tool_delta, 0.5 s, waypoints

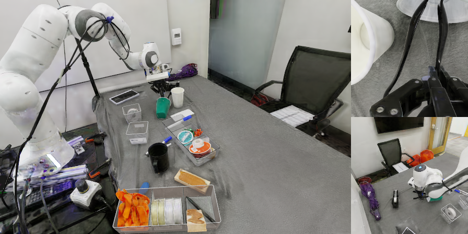R -129 563 1083, 12 99 -7, -99 12 -3, 5. Camera 621, -4 57 82, 100 7 0

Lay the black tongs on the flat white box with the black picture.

R414564470500502500495
